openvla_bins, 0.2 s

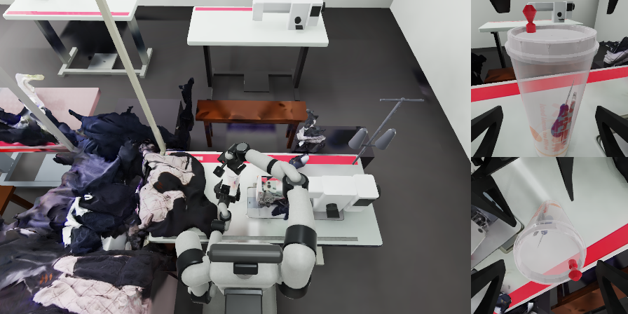R -17 57 1299, 2 52 85, -76 -55 35, 88. L -27 139 1356, 26 -77 58, 96 23 -13, 89. Camera 1349, 0 -52 -85

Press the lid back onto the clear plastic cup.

129 127 126 128 128 128 255 127 130 126 128 128 128 254
